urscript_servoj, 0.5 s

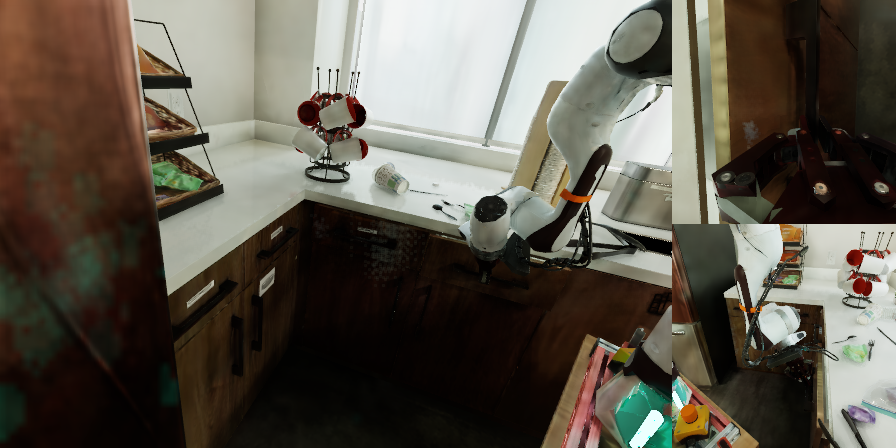R joints -30 27 -2 -137 -103 150 45, 381 -310 -118, 2 -60 -80, -37 74 -57, 15. Camera 152 653 389, 61 -67 -42, -69 -71 12
servoj([-0.5317, 0.4638, -0.0269, -2.3908, -1.8046, 2.6183, 0.7876])
rq_move(213)

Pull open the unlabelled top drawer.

servoj([-0.4594, 0.3566, 0.0484, -2.6002, -1.7029, 2.5835, 0.8347])
rq_move(255)
